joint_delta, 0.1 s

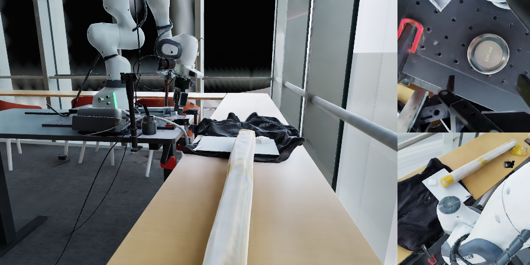R joints -48 5 43 -166 -22 161 -13, 286 -11 109, -18 -5 -98, -47 88 4, 75. Camera 634 -1240 325, -19 95 -24, 98 20 0

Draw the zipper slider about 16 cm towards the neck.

R494484511528507472406499
